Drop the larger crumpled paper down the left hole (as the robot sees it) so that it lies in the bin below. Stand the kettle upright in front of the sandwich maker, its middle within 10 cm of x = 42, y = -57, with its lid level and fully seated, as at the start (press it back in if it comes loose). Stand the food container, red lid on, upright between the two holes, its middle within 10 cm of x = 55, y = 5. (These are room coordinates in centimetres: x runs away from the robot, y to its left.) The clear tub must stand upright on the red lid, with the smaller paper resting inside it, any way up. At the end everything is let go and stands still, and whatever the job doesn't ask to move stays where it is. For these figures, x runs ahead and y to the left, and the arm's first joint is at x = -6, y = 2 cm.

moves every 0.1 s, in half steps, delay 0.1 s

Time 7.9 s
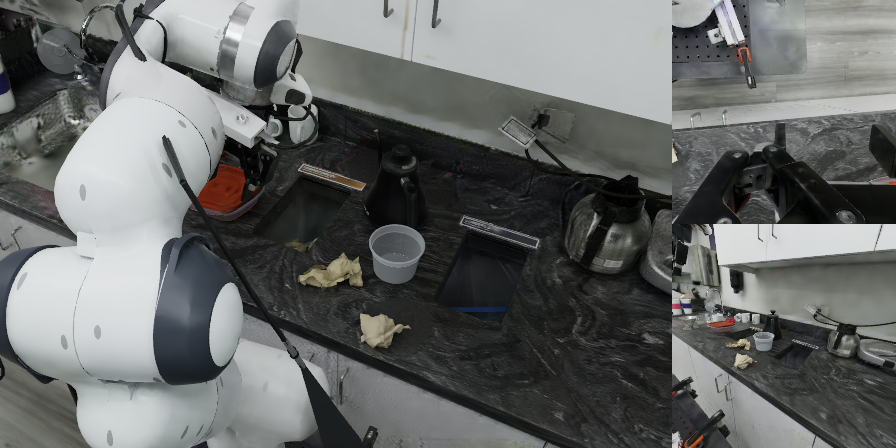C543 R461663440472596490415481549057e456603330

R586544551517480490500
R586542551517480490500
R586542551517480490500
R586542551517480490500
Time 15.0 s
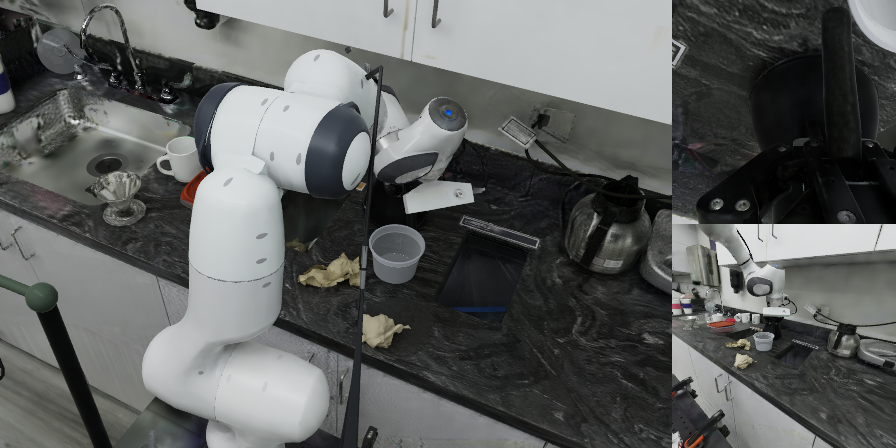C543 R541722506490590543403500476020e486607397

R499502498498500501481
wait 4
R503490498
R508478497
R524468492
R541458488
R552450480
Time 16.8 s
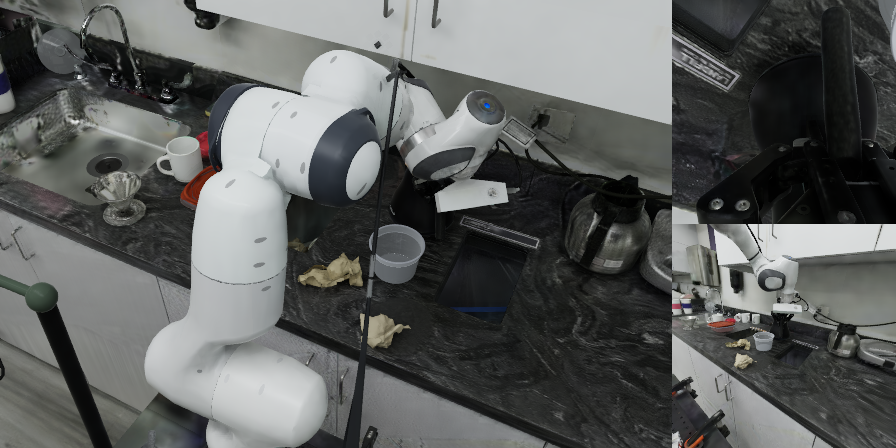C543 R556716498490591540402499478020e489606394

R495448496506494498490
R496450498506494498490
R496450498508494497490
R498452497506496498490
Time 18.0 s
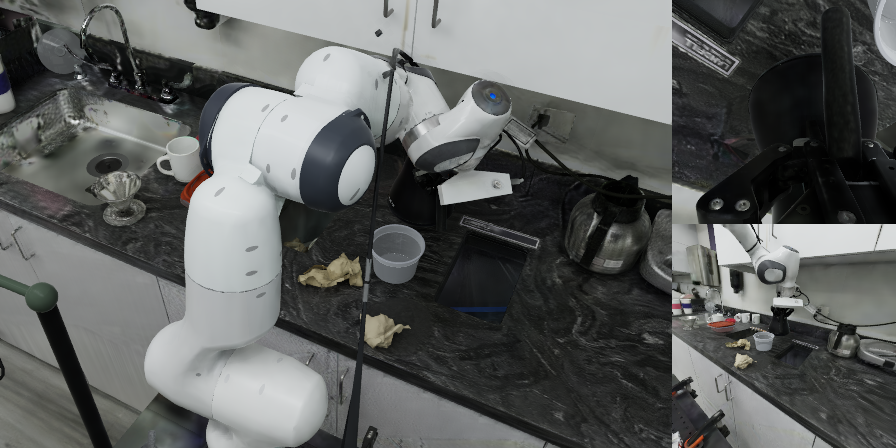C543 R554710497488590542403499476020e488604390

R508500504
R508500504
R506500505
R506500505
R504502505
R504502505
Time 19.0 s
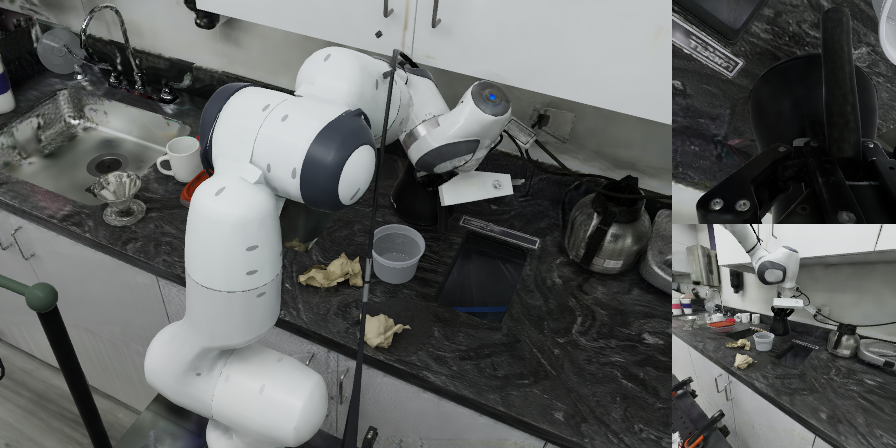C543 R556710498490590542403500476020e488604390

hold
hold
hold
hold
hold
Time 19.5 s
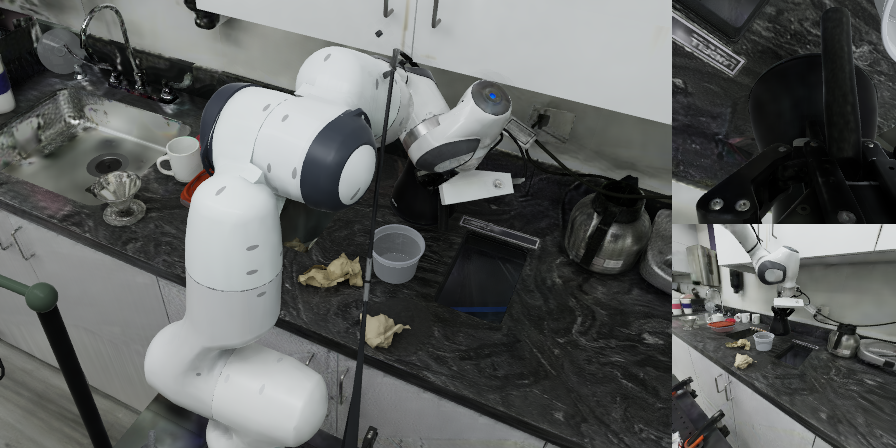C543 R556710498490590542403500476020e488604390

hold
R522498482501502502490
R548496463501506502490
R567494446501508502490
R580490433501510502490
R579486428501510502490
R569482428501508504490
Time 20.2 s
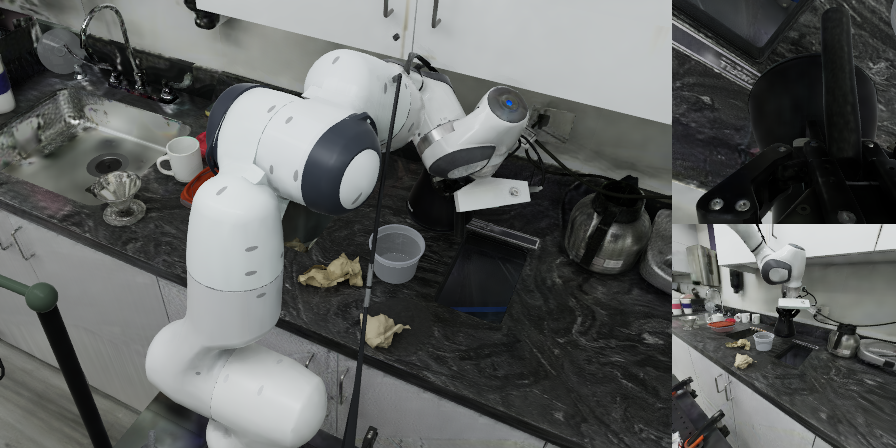C543 R567709490494590543402502482020e490604389

R558476426501508504490
R551472424501508504490
R546468420501508504490
R540466412502508506490
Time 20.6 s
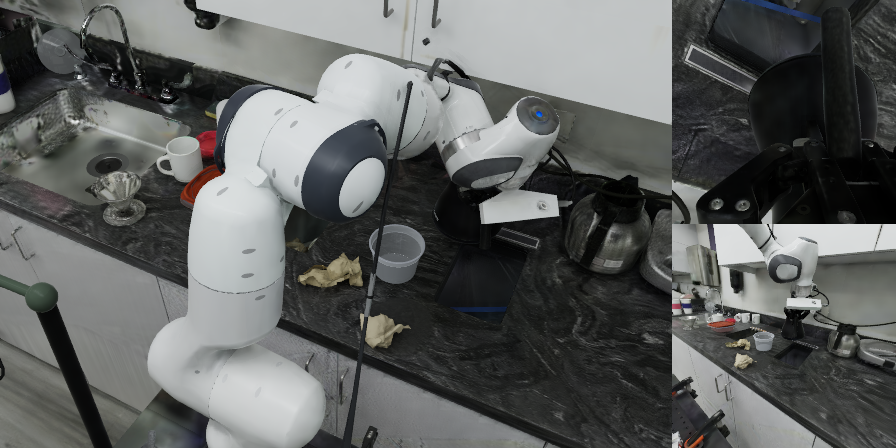C543 R580707479498590543401502490019e492603386

R537466407502508506490
R533468405502508506490
R527474401501510504490
R521478399501510504490
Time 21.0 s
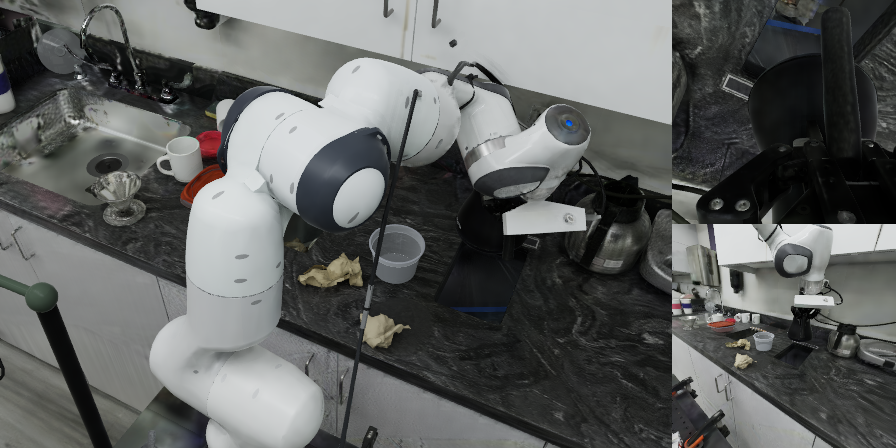C543 R588704469500590543400502496019e493603383

R515482398504510505490
R511484396504510505490
R511486396504508505490
R510486397504508505490
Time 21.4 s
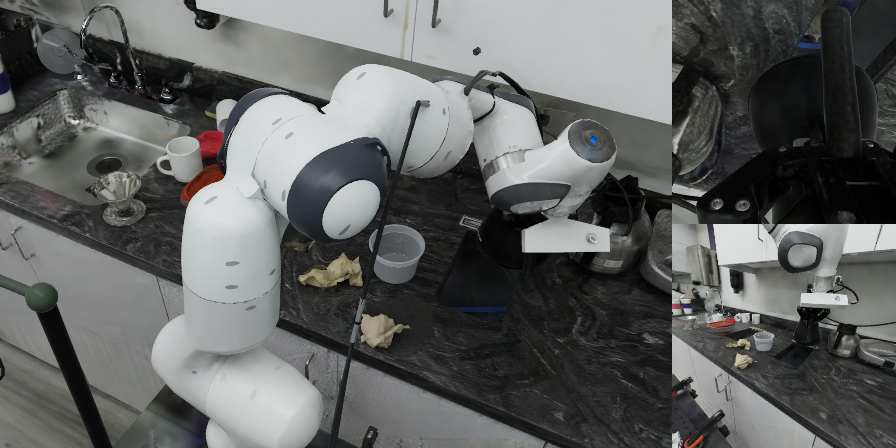C543 R596703454504590543400502504019e492601378

R511486399502508506490
R511486399502508506490
R512488400504506505490
R513488402504506505490
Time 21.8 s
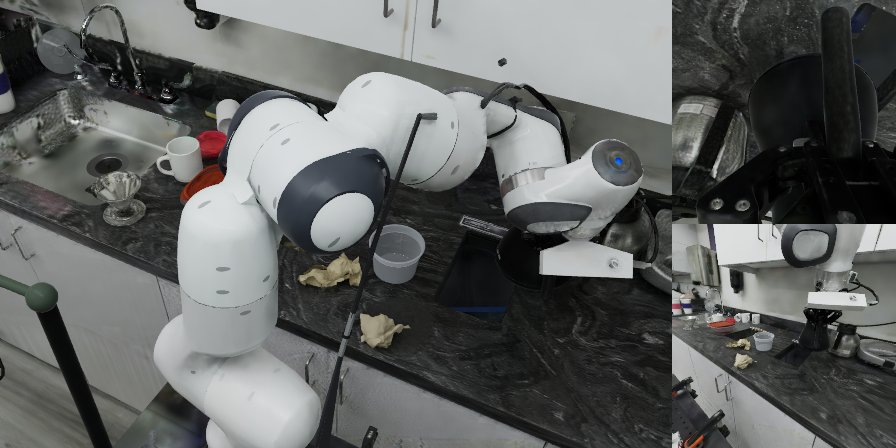C543 R602702440506591542401502510019e493601375

R516488402504506505490
R515488405504506505490
R521486409505506504490
R524486411505506504490
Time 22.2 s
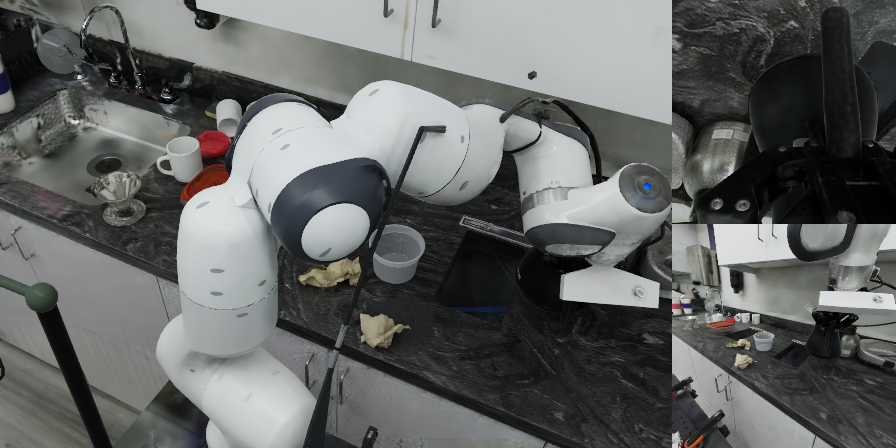C543 R607702428508591541401502515019e494600372

R528484416505504504490
R536484420505504504490
R544486424505504504490
R551492427505504504490
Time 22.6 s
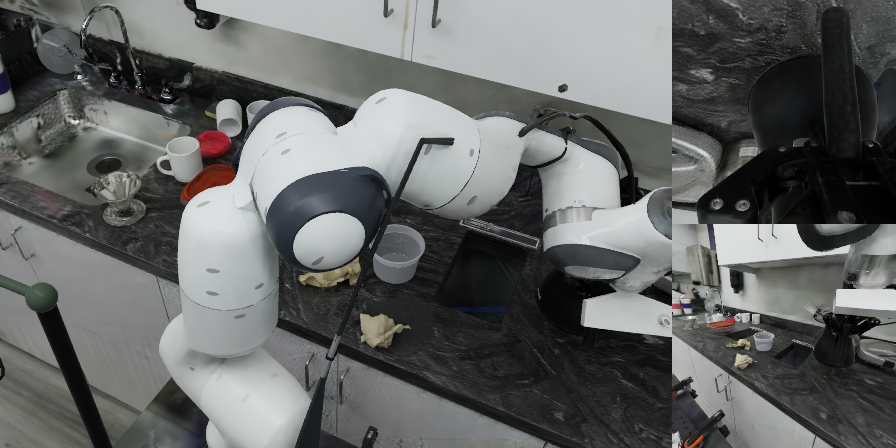C543 R613701414510591541402502519019e495601371

R560498432505506504490
R565500436506506505490
R568502441508504504490
R573504445508504504490
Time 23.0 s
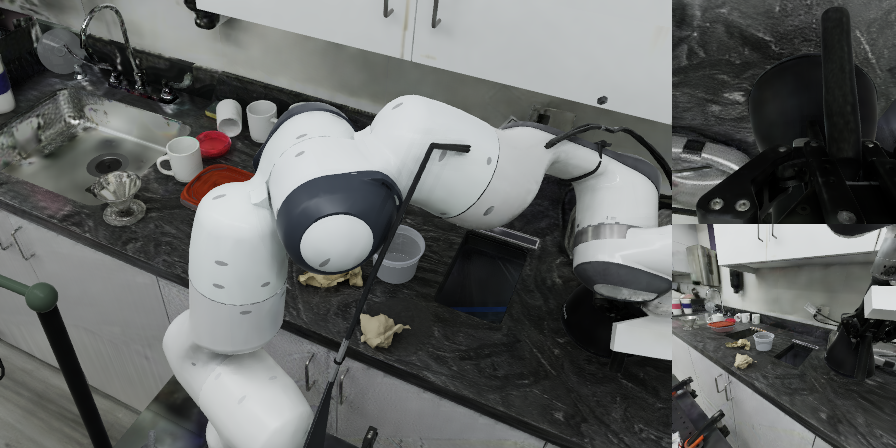C543 R623701401512591540403502524019e502604372

R579506445507504503490
R580508447507504503490
R584510452507504503490
R586512455507502503490
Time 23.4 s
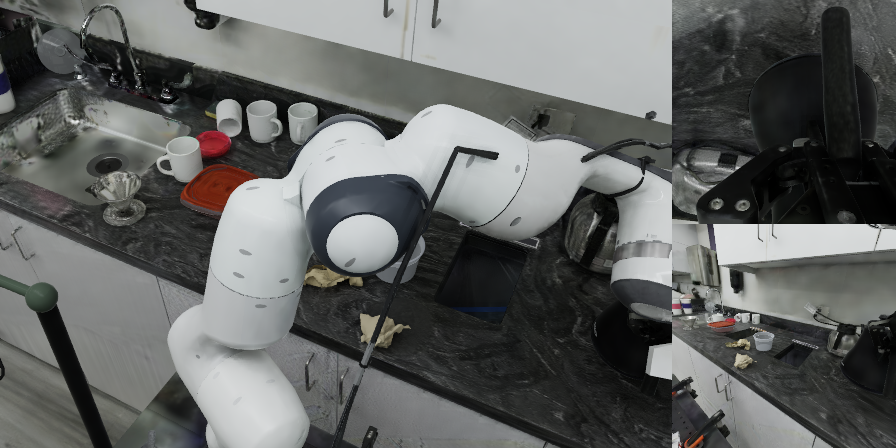C543 R633702393513591539404502527019e509608374

R582522460507502503490
R579534465507502503490
R561552478507500503490
R543560488510498503490
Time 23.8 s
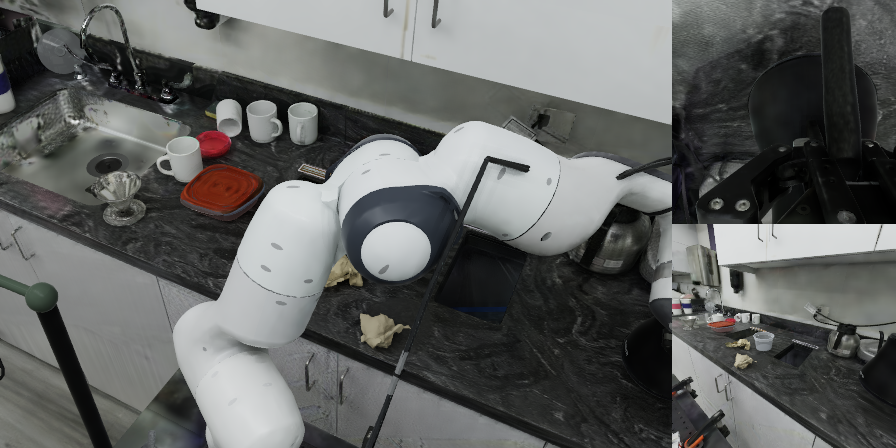C543 R644707386514591538405502530019e518614376

R529554499510498503490
R518546504510498503490
R510534507510498500490
R507526507510498500490
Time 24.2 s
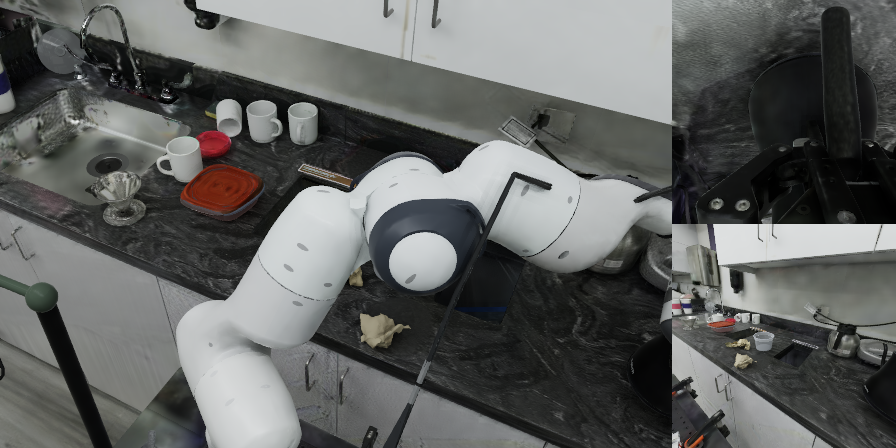C543 R647716385512592538404500529019e524620377

R505520506509498499490
R505516504509500499490
R507514503510500497490
R507508503509500496490
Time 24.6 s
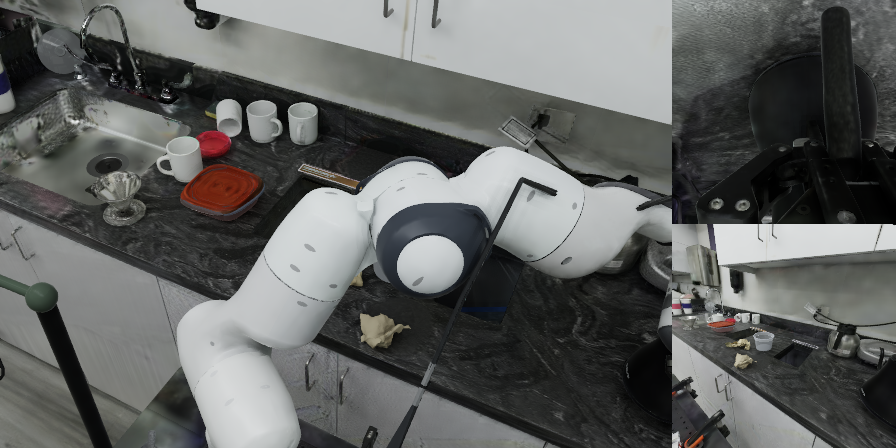C543 R646720386511592538404499529019e526621377

R508508501509500496490
R507508503508500497490
R507508503508502497490
R507510503508502497490
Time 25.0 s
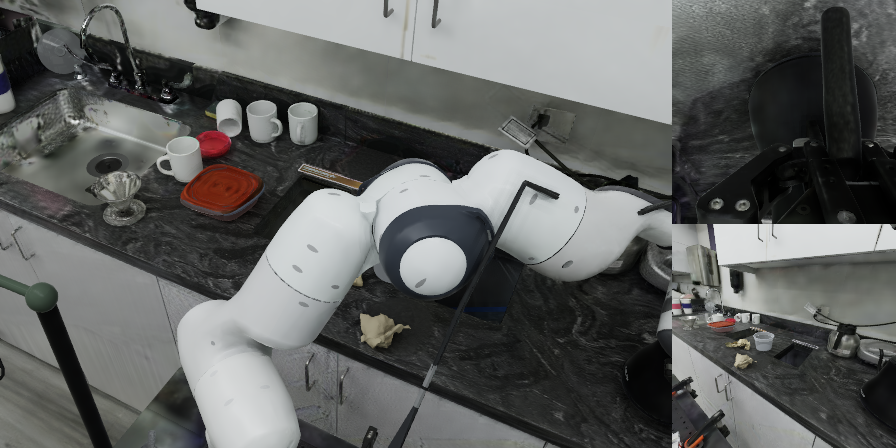C543 R647721386511591539404500528019e527622377

R506510501508502497490
R504508502508500497490
R503508500508500497490
R503508500508500497490
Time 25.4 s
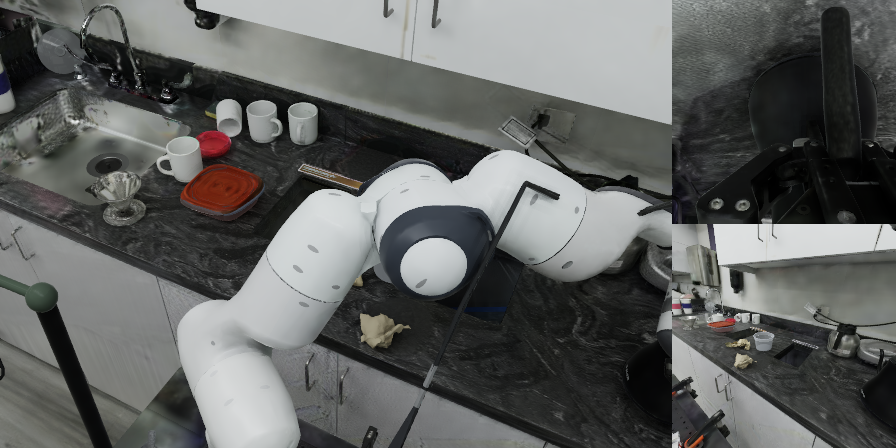C543 R647721386512591539404500528019e527622377

R503508500506502498490
R503508500506502498490
R502506499
R499504498
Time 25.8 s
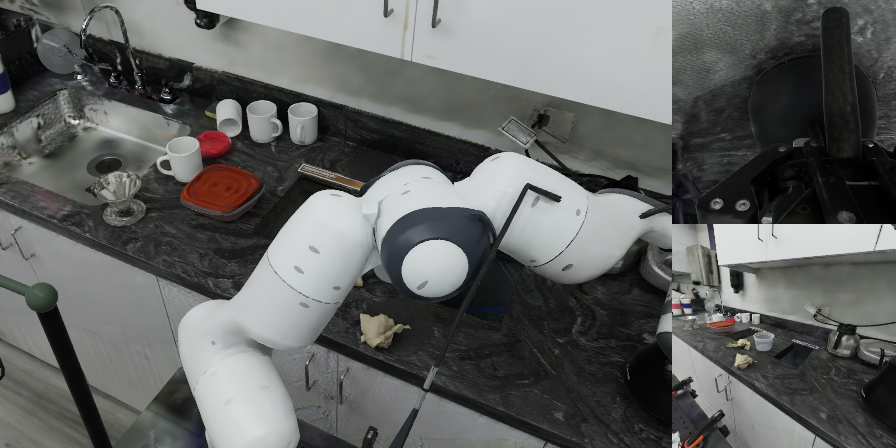C543 R648722386512590541404500529019e527622377

hold
hold
hold
hold
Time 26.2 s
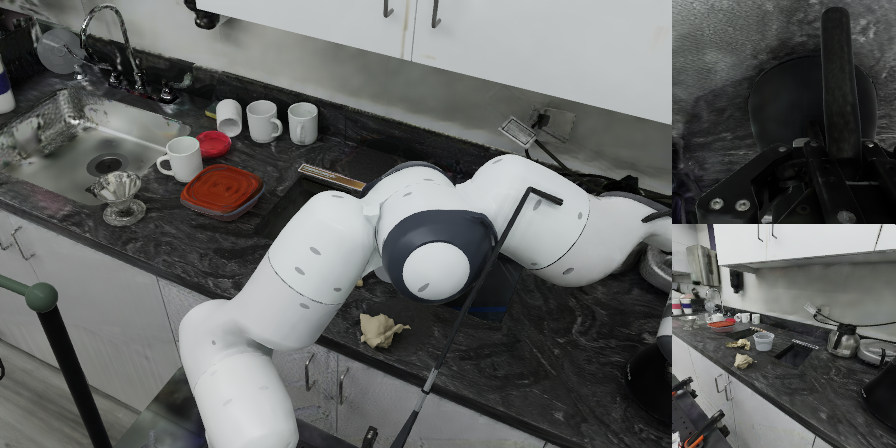C543 R648722386513590542404500529019e527622376

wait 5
R496500501500500500533
R496500501500498500533
R496500501500498500533
R496504501501500502524
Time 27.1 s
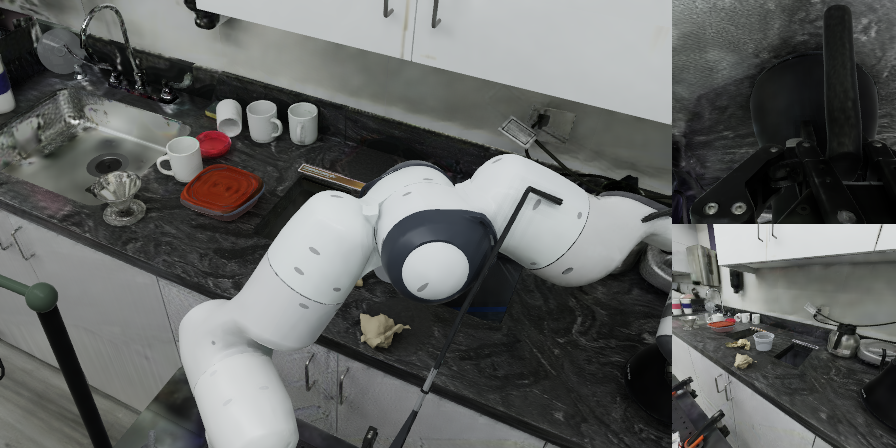C543 R648721386514590542404501529041e527622376

R494508499500500503516
R494508499500500503507
R497506500
hold
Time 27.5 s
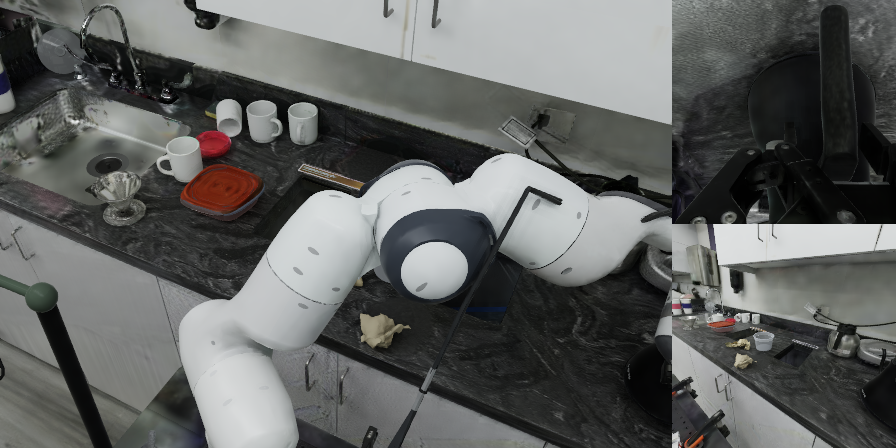C543 R647722386513590542404500529053e527622376

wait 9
R495468479
R488434459
R470408452498502501535
R454392454500504503535
R429420487499510506532
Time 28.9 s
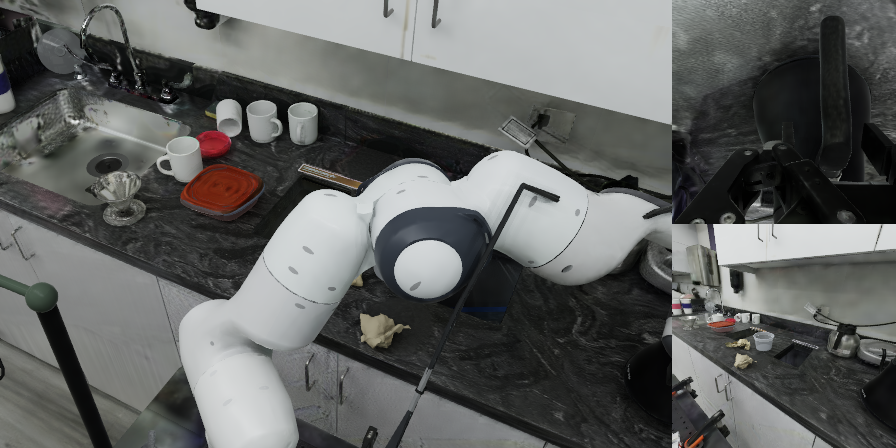C543 R647714381514590541404501529065e524619375

R410454518497514507523
R396488543494516509515
R394504554493518507506
R395510553492520506500
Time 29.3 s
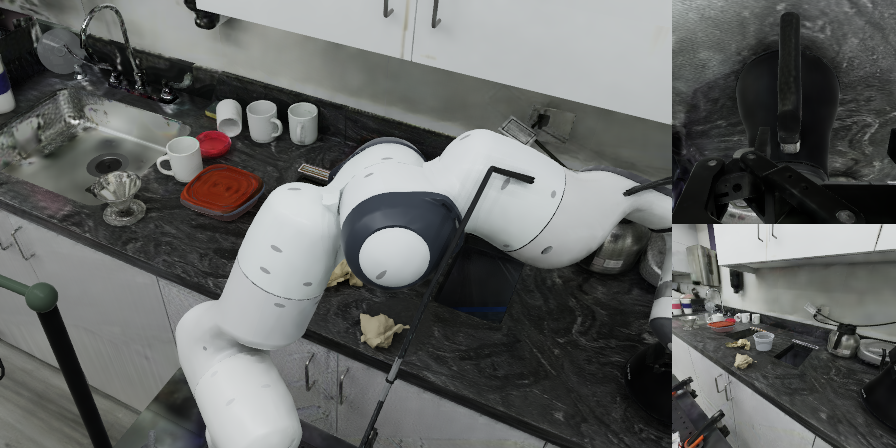C543 R634709386512591539406497535088e513610374

R397508549494522505500
R398504544494522505500
R399502541495522504500
R400500540494520502500
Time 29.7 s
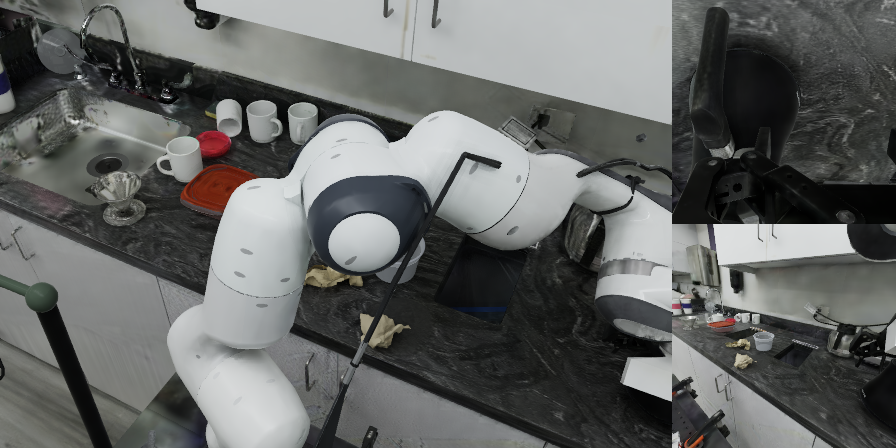C543 R622712395512593534410495543088e503605373

R400500540494520502500
R400500543494520502500
R402500546496520501500
R403500547496520501500
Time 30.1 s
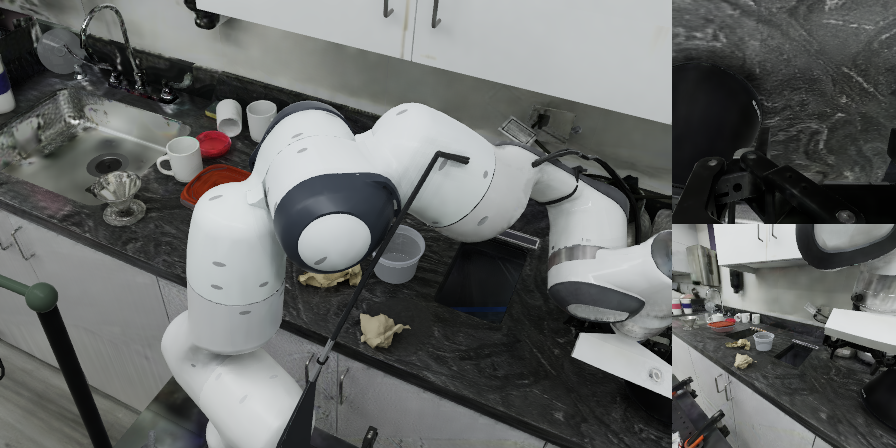C543 R609713402511595530414495550088e495601370

R405500549496520501500
R406498548496520501500
R408498547497520500500
R409498548497522500500
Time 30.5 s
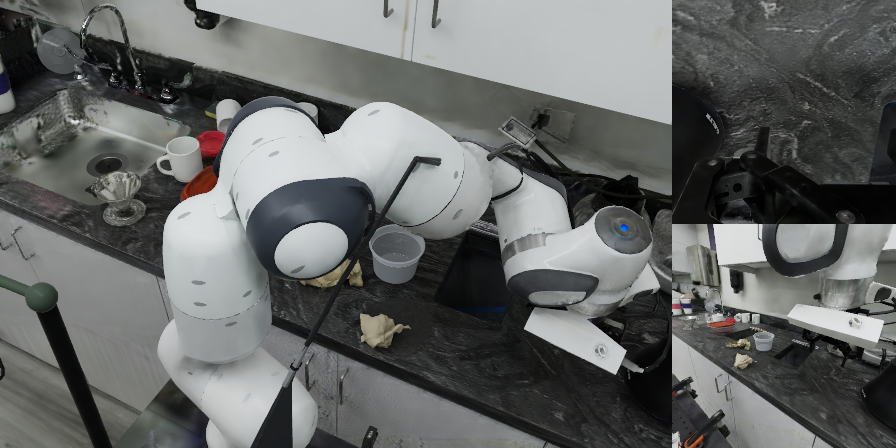C543 R597715409511596526418494556088e488598366

R411498547498520501500
R411500547498520501500
R413500548497520500500
R415500546497520500500
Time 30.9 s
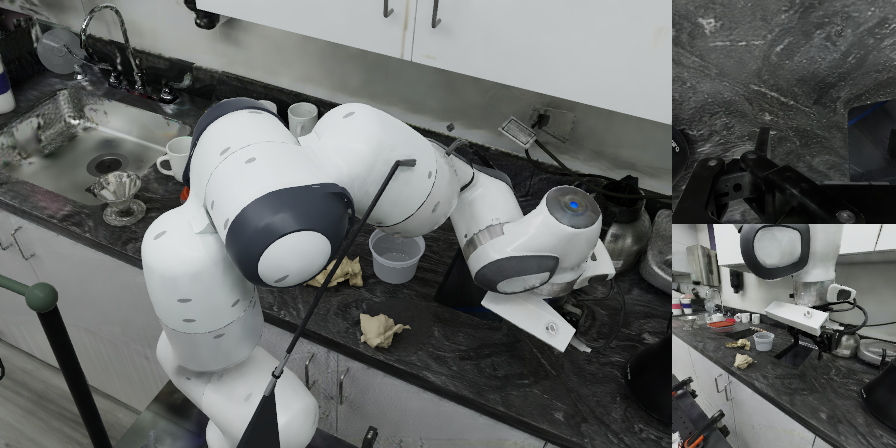C543 R583717418510597521424493564088e482597362

R413500548497520500500
R413500548497520500500
R416500548497520500500
R416500548497520500500
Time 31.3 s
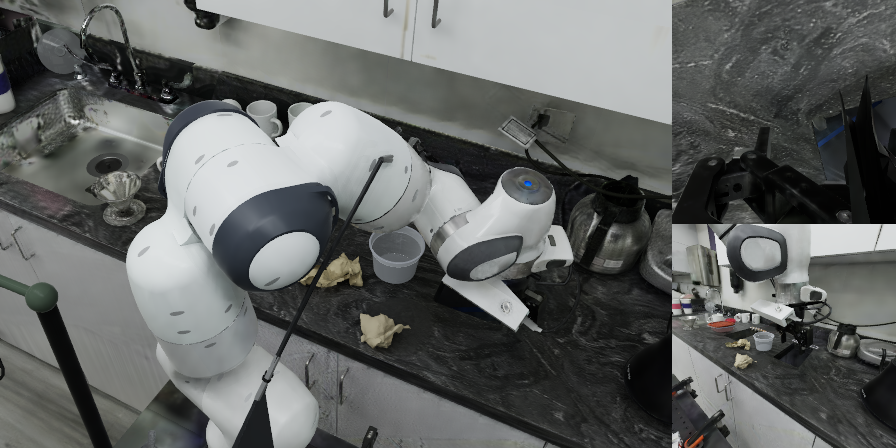C543 R572718425509598518429494570088e478596361

R418502547497520500500
R418502547497520500500
R418502547496520501500
R418502547496520501500
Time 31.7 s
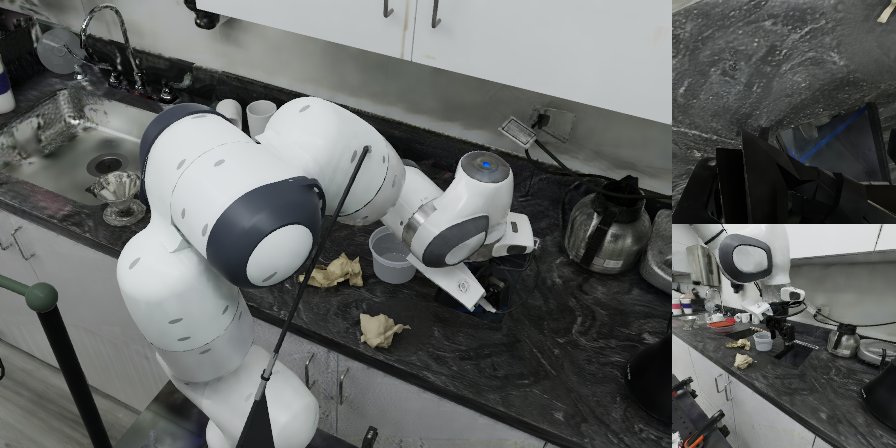C543 R560720433508599515435494576088e475596360

R420502546496520501500
R418504544497520502500
R416504544495520504500
R417502542495520504500
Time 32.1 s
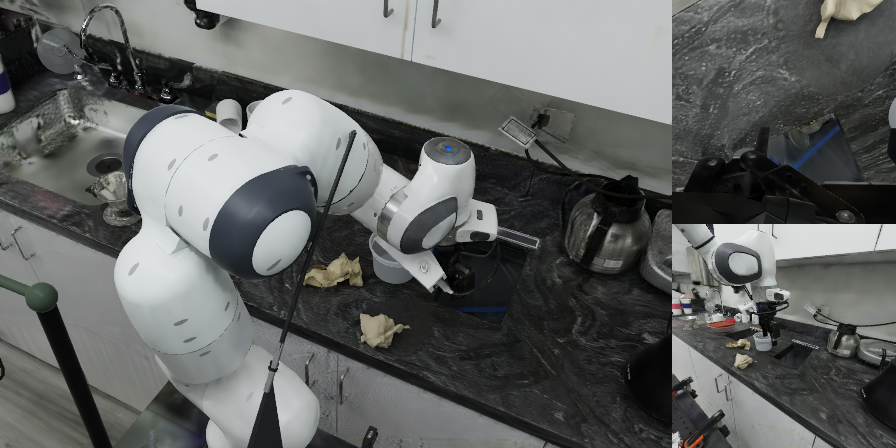C543 R546722443507599512442494581088e472596362

R417502542492520503500
R416502541492520503500
R419504541492520503500
R420506543491520504500
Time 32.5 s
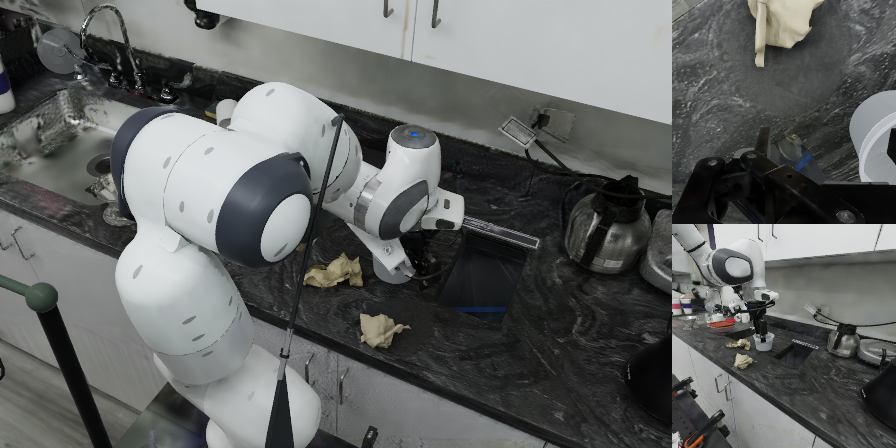C543 R535723450506599509449495586088e471596363

R421506545491520504500
R423508548492520506500
R427508550492520506500
R429508551492520506500
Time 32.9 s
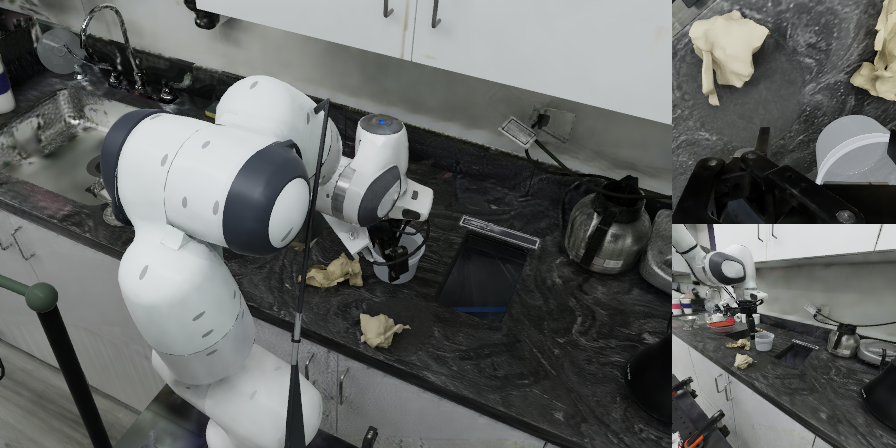C543 R521724457504600505457497590088e470596366

R435508550492518506500
R442506547494516505500
R450506541494514505500
R468504528495512504500
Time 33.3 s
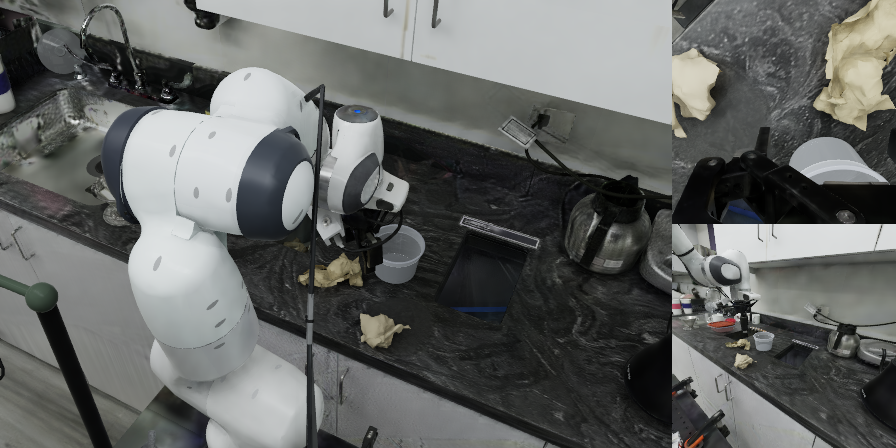C543 R513725462503600503461498592088e470596369

R475502523495510504500
R478500521495510504500
R478500521495510504500
R477500519495510504500
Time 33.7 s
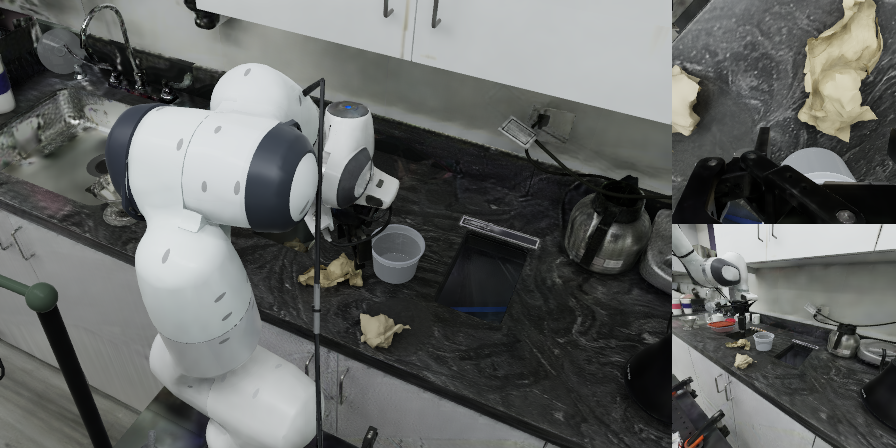C543 R509726465502600502464499593088e471596371

R478500518495508504500
R480500517495508504500
R480500517498508504500
R482500516498508504500
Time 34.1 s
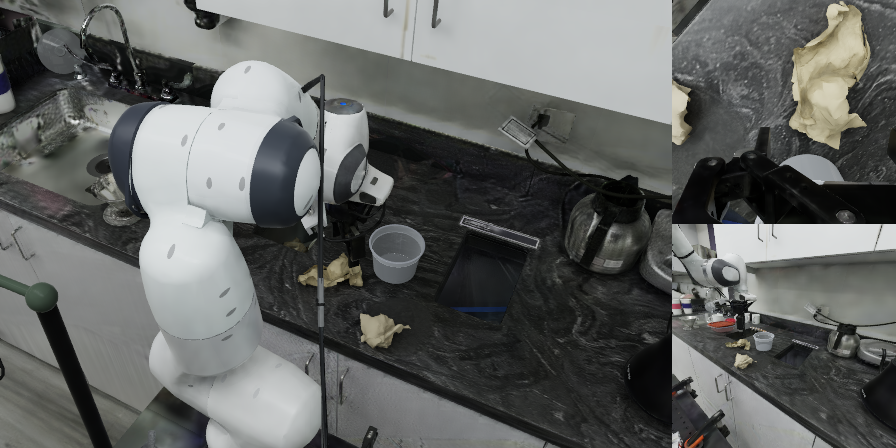C543 R507726467501600501466499594088e471597372

R484498512497506502500
R488498511497506502500
R491496509497506502500
R495496506497506502500
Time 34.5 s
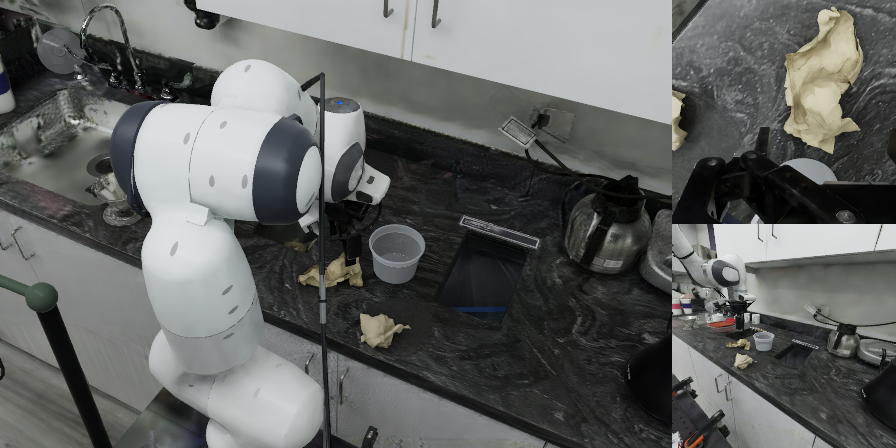C543 R506727467501600501467500594088e472597373

R495496506
R494496505
R495498506
R495498504
